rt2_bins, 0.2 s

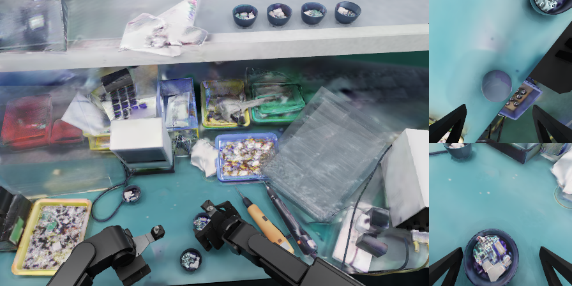R 422 15 36, 55 52 -66, 70 -72 1, 92. L 301 213 91, -1 -1 -100, -86 -51 1, 77. Camera 111 13 940, 54 -4 -84, -7 -100 0

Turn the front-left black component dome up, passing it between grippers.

0 128 128 127 128 128 128 21 128 130 128 130 128 127 55
